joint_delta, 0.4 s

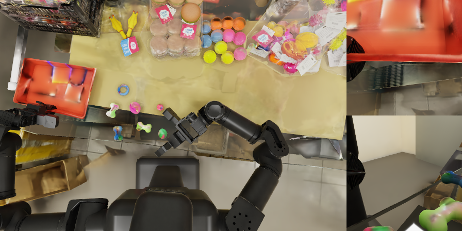R joints -62 -40 76 -101 -143 72 -12, 194 34 76, -59 69 -42, 27 -33 -91, 0. L joints 26 77 27 -91 -14 -18 -70, 393 543 23, 24 -6 -97, -94 22 -24, 7. Camera 306 -22 1044, 6 -1 -100, 1 -100 1

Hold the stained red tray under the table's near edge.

L498497507498500499491493
